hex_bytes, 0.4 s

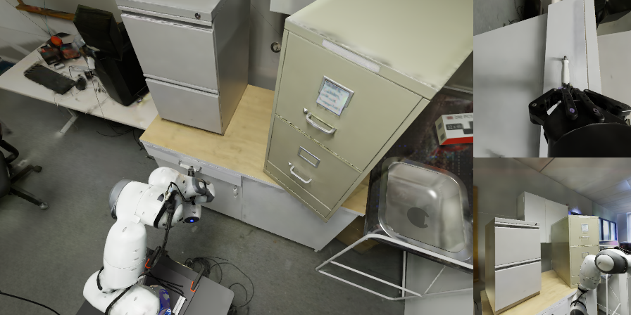R -279 1198 727, -15 26 95, 8 -96 27, 13. Camera 1109, -1 83 55, 100 1 0

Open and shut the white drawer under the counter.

7AB82A88C80D7F47F6FFF
